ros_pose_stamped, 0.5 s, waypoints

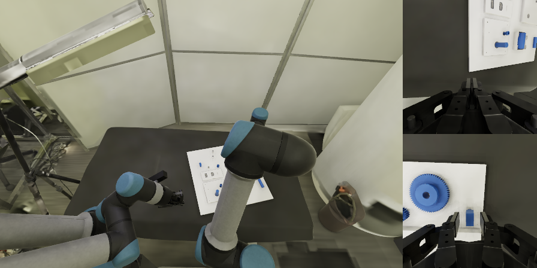R 599 -360 42, 0 0 -100, 25 -97 0, 32. L 232 18 153, 12 -52 -85, 19 -83 53, 1. Camera -89 -55 959, 66 -2 -75, -1 -100 2
right_pose: {position: {x: 0.5994, y: -0.3600, z: 0.0425}, orientation: {x: -0.992, y: -0.126, z: -0.001, w: 0.001}}
right_gripper: {position: 0.0318}
left_pose: {position: {x: 0.2319, y: 0.0179, z: 0.1530}, orientation: {x: 0.955, y: 0.108, z: 0.033, w: 0.274}}
left_gripper: {position: 0.0011}

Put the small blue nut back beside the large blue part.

right_pose: {position: {x: 0.5218, y: -0.2973, z: 0.0812}, orientation: {x: -0.992, y: -0.126, z: -0.002, w: 0.000}}
right_gripper: {position: 0.0322}
left_pose: {position: {x: 0.2315, y: 0.0175, z: 0.1525}, orientation: {x: 0.955, y: 0.108, z: 0.031, w: 0.274}}
left_gripper: {position: 0.0000}
